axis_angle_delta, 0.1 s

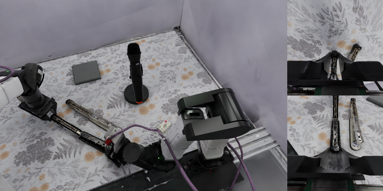R 158 20 21, 68 64 -35, 69 -72 1, 41. L 363 212 58, 20 16 -97, 71 -70 3, 28. Camera -124 -19 729, 55 -19 -82, -34 -94 -1

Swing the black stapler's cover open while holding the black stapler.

right position: 0.0 0.1 0.1; rotation: 0.20 -0.04 0.98 0.4; gripper: 5.6
left position: -0.4 0.3 -1.3; rotation: 0.55 0.72 -0.42 2.4; gripper: 4.6
